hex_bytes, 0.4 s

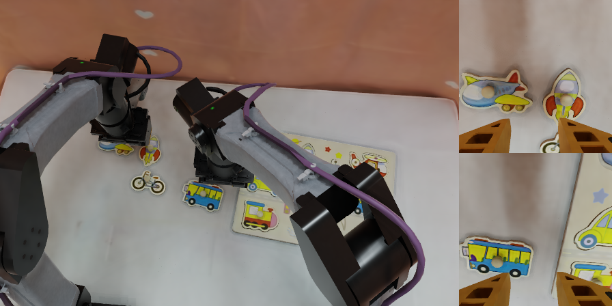R -9 752 248, -1 100 -1, 100 1 -9, 30. L -192 756 334, 1 100 10, 99 0 -11, 31. Camera 813, 0 93 37, 100 0 0

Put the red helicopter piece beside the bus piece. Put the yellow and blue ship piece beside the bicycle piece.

88EA437F87FB806810A99706AC87D47ED7C9809AA1
